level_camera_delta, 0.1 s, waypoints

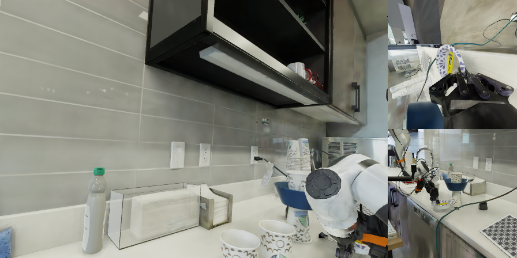R 485 277 610, 60 60 53, -45 80 -40, 13. Camera 316, 0 -7 100, 100 -6 0

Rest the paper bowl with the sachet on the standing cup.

R506457491492500509499
